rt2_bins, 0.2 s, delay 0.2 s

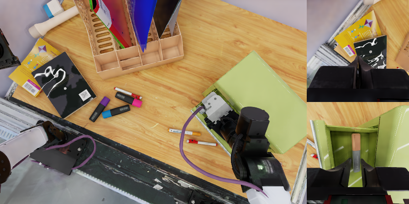R 298 -181 116, 51 36 -78, 84 -41 36, 29. L 191 492 153, 31 30 -90, 70 -71 0, 0. Camera 155 1 749, 15 6 -99, 40 -92 0

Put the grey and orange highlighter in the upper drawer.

0 128 128 128 128 128 128 173 128 128 128 128 128 128 255
